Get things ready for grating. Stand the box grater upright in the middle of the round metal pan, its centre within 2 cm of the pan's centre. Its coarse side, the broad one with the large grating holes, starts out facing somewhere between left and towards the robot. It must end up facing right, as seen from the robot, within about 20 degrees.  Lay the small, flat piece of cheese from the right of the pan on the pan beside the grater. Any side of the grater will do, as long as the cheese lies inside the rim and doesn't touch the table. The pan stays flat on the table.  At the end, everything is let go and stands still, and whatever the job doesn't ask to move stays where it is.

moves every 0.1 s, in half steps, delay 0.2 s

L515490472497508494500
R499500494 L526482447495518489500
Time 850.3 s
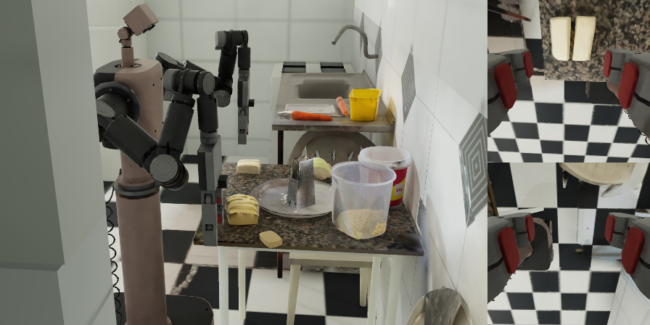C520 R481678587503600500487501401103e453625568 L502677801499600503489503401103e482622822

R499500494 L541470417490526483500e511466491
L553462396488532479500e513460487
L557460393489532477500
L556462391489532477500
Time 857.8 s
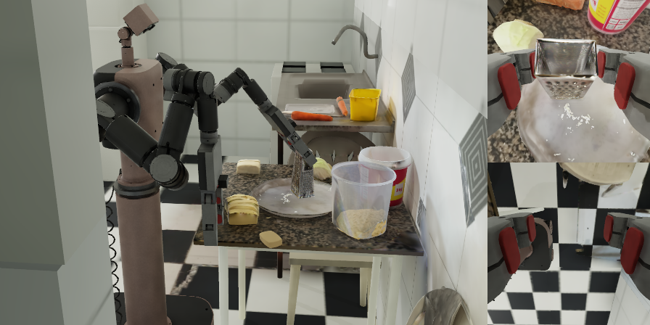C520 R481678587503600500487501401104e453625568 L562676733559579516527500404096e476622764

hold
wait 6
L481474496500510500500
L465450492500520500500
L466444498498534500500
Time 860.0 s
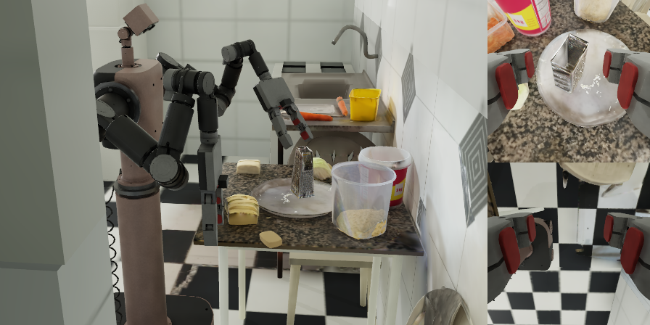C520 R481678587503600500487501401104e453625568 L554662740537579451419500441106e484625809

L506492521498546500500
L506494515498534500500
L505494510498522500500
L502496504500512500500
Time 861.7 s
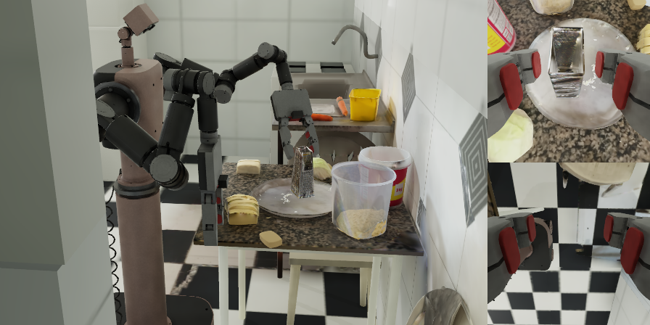C520 R481678587503600500487501401104e453625568 L558674734518578441404500471085e486617808

L500502500500500500460
L500500500500500500460
L500500500500500500463
L500500500500500500478
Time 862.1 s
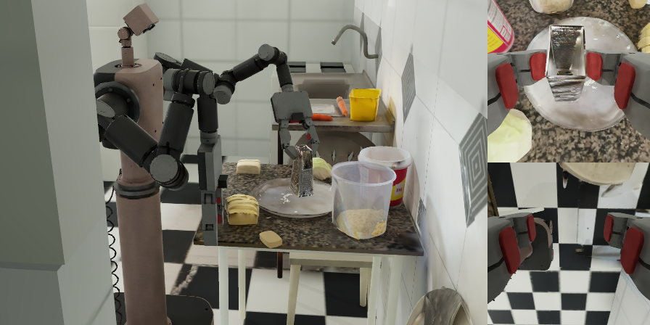C520 R481678587503600500487501401104e453625568 L558675734518578441404501471030e486618808

L500500500500500500487
L500500500500500500488
L500500500500500500488
L500500500500500500488
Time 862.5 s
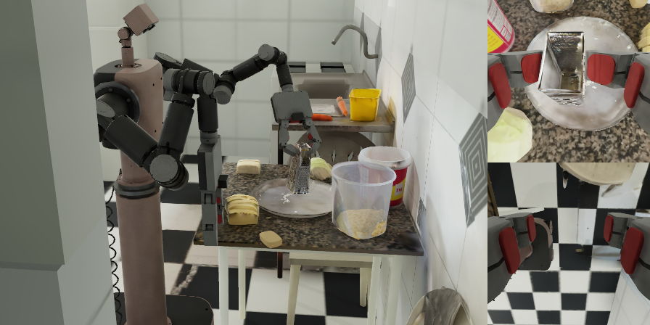C520 R481678587503600500487501401104e453625568 L558675734518579441404501471017e486617808

L500490500
L500480500
L500480500
L500482500
L500490500
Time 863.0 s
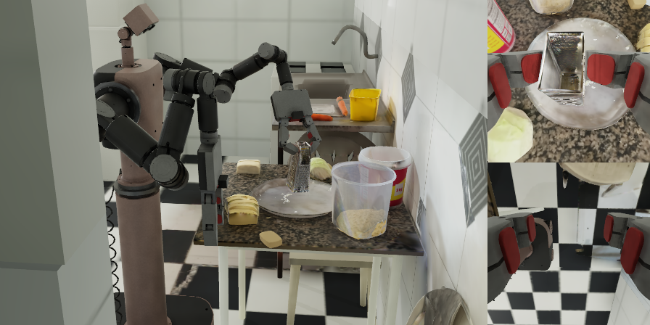C520 R481678587503600500487501401104e453625568 L558672734518579441404501471017e486616807

hold
hold
hold
L499500494500486502490
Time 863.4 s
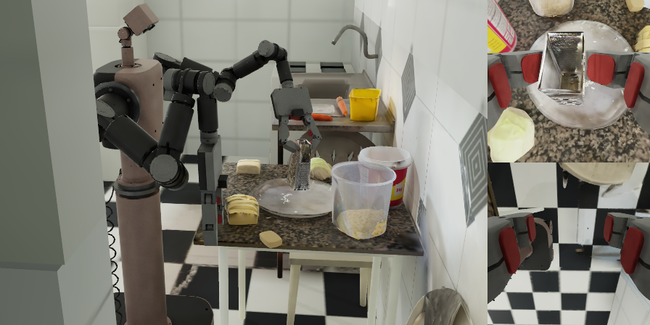C520 R481678587503600500487501401104e453625568 L558671734518579441404501471017e486618807

L499500488500474500490
L494502481500462498490
L491504477500452500490
L489502471500450500490
L489502471500450498490
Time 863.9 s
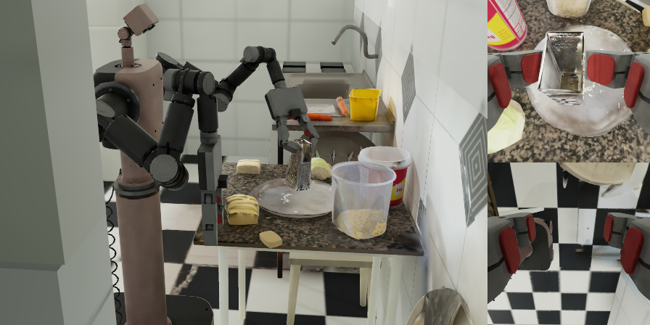C520 R481678587503600500487501401104e453625568 L557671730534579448417500444017e484628805

L491500471500450498490
L491500469500450500490
L491498469502450498490
L489500469502450498490
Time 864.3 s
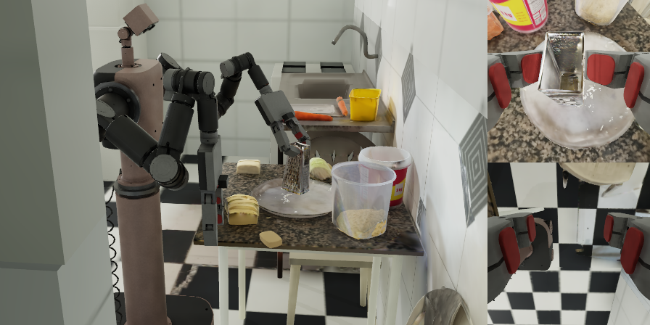C520 R481678587503600500487501401104e453625568 L556672726551579466446499416017e481635793

L489502471500452500490
L493500473500452500490
L494504481502466500490
L494508485502478498490
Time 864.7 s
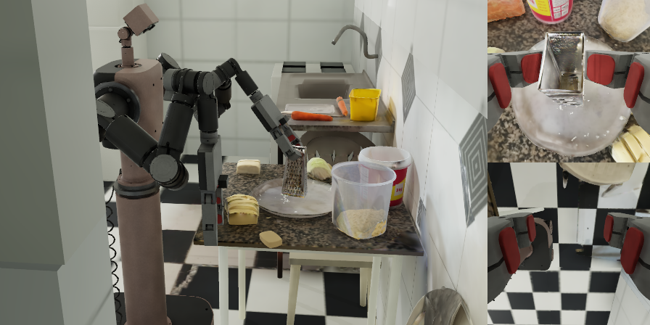C520 R481678587503600500487501401104e453625568 L554672720560579488481499402017e478634776

L499518492500488500490
L499524494500496500490
L500516500
L498508500
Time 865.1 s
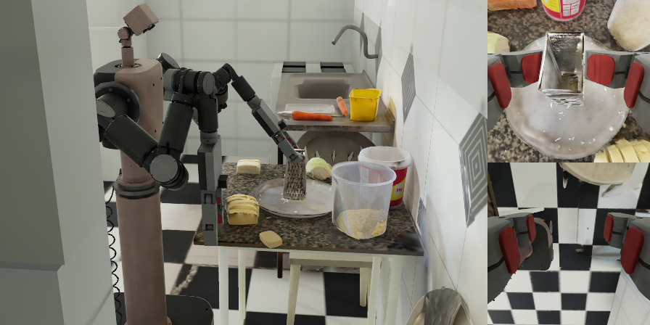C520 R481678587503600500487501401104e453625568 L554675718561579495492500400017e476631768

L500504500500498500540
L500502500500498500540
L500500500500500500540
L500500500500500500540
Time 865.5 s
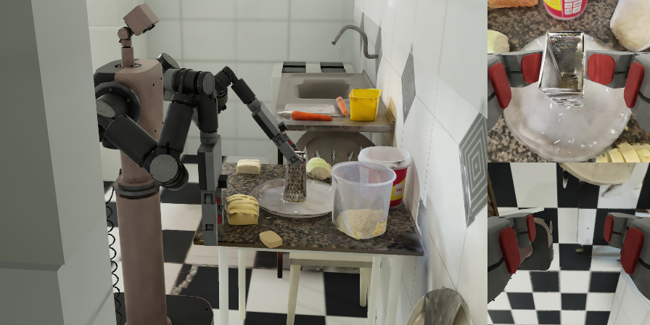C520 R481678587503600500487501401104e453625568 L554676718562578495493500400052e475632768

L500500500500500500540
L500500500500500500524
L500500500500500500509
hold
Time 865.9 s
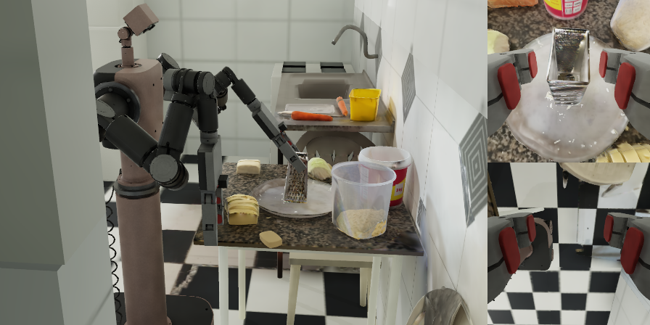C520 R481678587503600500487501401104e453625568 L554676718562578495493500400103e475632768

hold
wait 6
R514502521501492494500 L484476502500506500500
R527504541500484486500 L470450501500510500500
R541508566502474478500e498506496 L463430510500516500500
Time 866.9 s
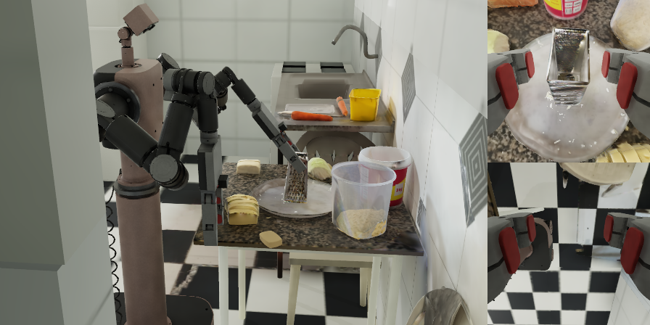C520 R483678588505600500489501401104e453625568 L552675719561579495491500400104e476631768

R553510583503468473500e495508494 L458420521500520500500
R556510584501466472500 L477444567500528504500
R556510588503466472500 L500476607501536506500e541502612
R558518592504466477500 L508488630501536508500e537502633
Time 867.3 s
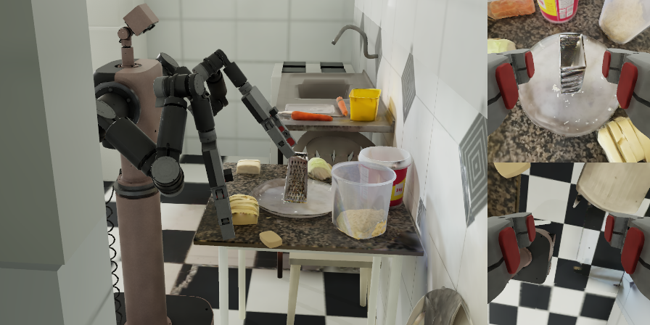C520 R495679607526596506515502401105e453629570 L545661728557580483471500404106e479629777

R532514551501482490500 L509490580502520502500
R505506511500496498500e470422413 L506494521
R498500500501500494500e442340356
R519514512498490482500 L504496554500516504500
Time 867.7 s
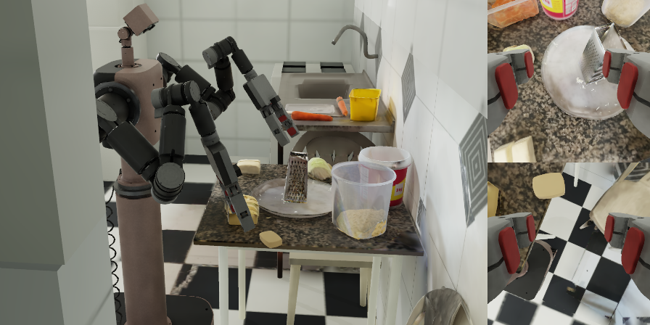C520 R501681620532594513528503404106e452627569 L546659742553581477459501409105e484629792

R543530546500484480500e493476487 L506492606503532508500
R545542565502486484500 L512486623501532506500
R531538559505492489500 L510490593500522504500
R519530542503494494500 L507492566500514504500
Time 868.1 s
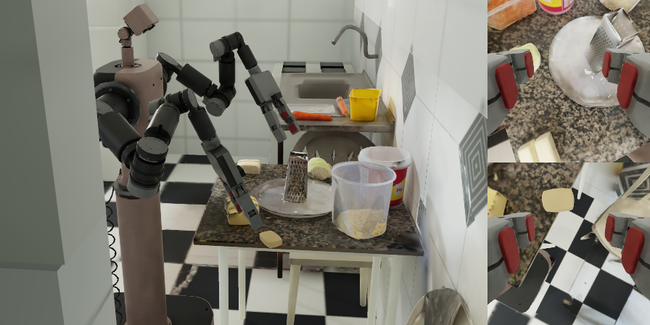C520 R509686628541590516536500407106e447613556 L546658758544584469442501419106e484628802

R508514521 L502496532500508502500
R499506508 L501498510
hold
hold
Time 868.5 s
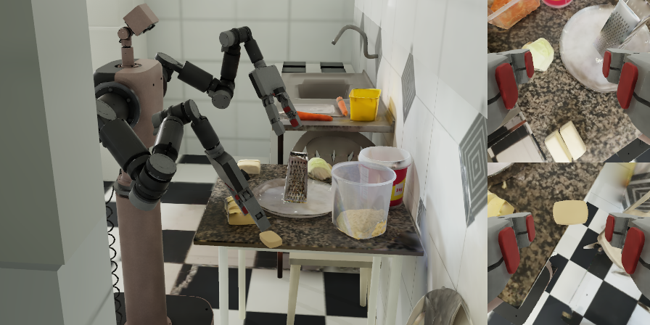C520 R511689633543588519538501408106e449623561 L547657767541585466437500423106e484625811

hold
R515520504500496500500
R529540509500492500500
R531550509500492500500e494560521
R531554511500492500500e493570527
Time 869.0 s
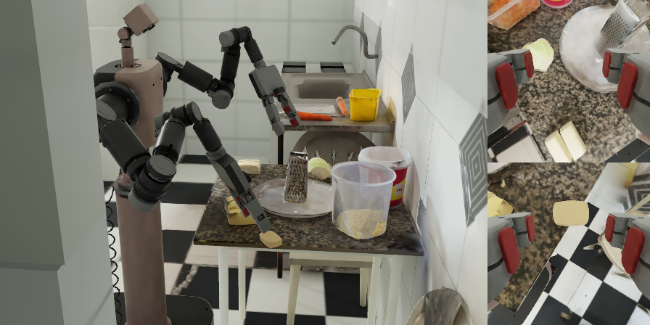C520 R514694634543588520541500409106e449626562 L547657767541585466437500423106e484625811

R524554515
R521548512
R517538508e495550531
R513530507e492554535
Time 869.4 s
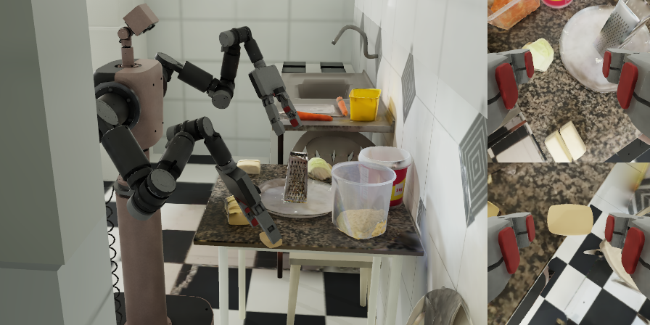C520 R520704636542588521544501410106e448636566 L547657767541585466437500423106e484625811

R505520510502500502478
R500508504500500500478
R500502500500500500480e494528523
R500502502500500500480e493534529
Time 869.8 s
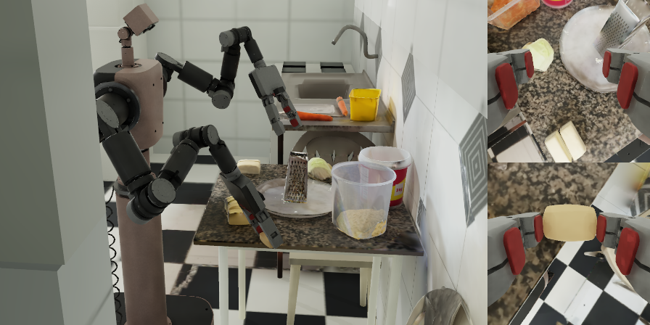C520 R522708637542588521544500410084e447643570 L547657767541585466437500423106e484625811

R501504506502502500485
R498504502
R500504500500500500460
R500504500500500500460e496518517
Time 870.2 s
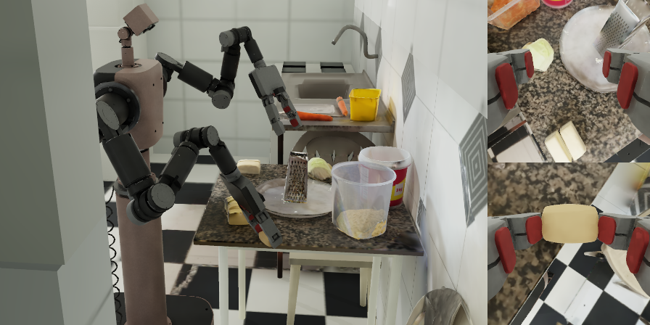C520 R522709637542588521544500410056e446647574 L547657767541585466437500423106e484625811

R500502500500500500460e496518517
R498502502500500502460
R500488500
R502472500
